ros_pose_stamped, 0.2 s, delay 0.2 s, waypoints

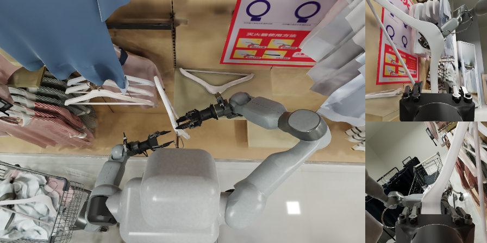R 362 -2 235, -28 92 -26, 83 10 -54, 45. L 348 33 90, 28 -93 25, -95 -30 -2, 55. Camera -9 -47 1312, 34 2 -94, 2 -100 -1
right_pose: {position: {x: 0.3625, y: -0.0021, z: 0.2347}, orientation: {x: -0.637, y: -0.471, z: -0.204, w: 0.575}}
right_gripper: {position: 0.0453}
left_pose: {position: {x: 0.3480, y: 0.0334, z: 0.0901}, orientation: {x: 0.487, y: -0.370, z: 0.641, w: 0.463}}
left_gripper: {position: 0.0546}

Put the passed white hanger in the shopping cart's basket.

right_pose: {position: {x: 0.3630, y: -0.0026, z: 0.2348}, orientation: {x: -0.637, y: -0.472, z: -0.204, w: 0.574}}
right_gripper: {position: 0.0000}
left_pose: {position: {x: 0.3581, y: -0.0112, z: 0.1233}, orientation: {x: 0.470, y: -0.376, z: 0.642, w: 0.476}}
left_gripper: {position: 0.0549}
